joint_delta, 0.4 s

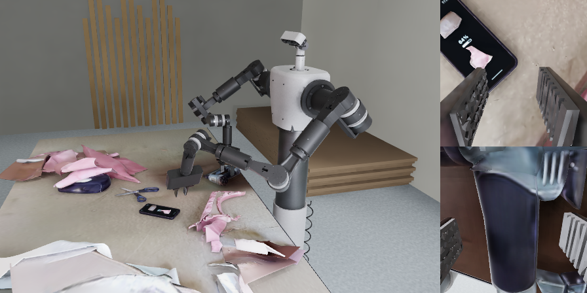R joints -39 77 16 -105 55 104 56, 312 -137 48, 0 1 -100, 45 -89 -1, 65. L joints -135 -84 139 -76 -54 81 37, 634 146 115, 5 -46 -88, -99 -11 0, 35. Camera 985 1618 874, -32 -88 -34, -94 34 0

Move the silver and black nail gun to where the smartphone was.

R497499493509494489497499 L501500498505497498507499
